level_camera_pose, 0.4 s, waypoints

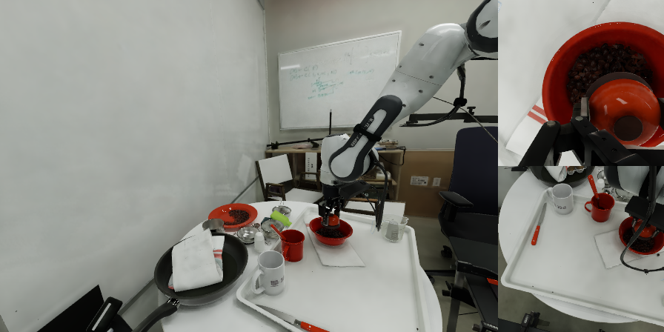R 300 431 714, 1 100 2, -84 2 -54, 67. Camera 528, -2 25 97, 100 7 0
R575608428501600502416502446067

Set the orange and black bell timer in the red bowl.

R576608429500600500417500444026
